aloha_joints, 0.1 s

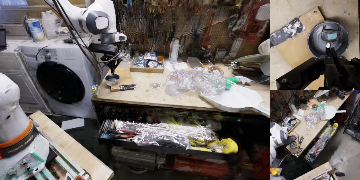R joints 12 -2 -13 -137 -1 136 -15, 489 -4 89, -1 0 -100, -25 97 0, 4. Camera 22 -509 453, 64 48 -59, 59 -81 -2
[0.207, -0.028, -0.220, -2.391, -0.017, 2.381, -0.259, 0.04]

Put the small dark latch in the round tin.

[0.210, -0.007, -0.218, -2.385, -0.010, 2.395, -0.262, 0.00]
